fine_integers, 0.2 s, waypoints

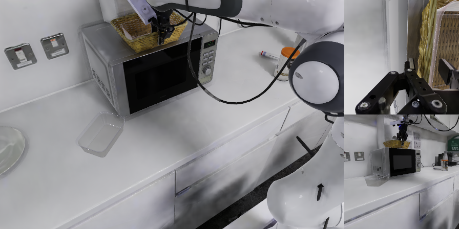R 655 55 295, 28 0 -96, 96 0 28, 42. Camera -54 444 741, 59 -38 -71, -53 -85 0
65495,5450,29459,20685,20673,2954,4201

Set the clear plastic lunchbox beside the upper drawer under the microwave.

65376,5438,29647,20692,20688,2928,4395
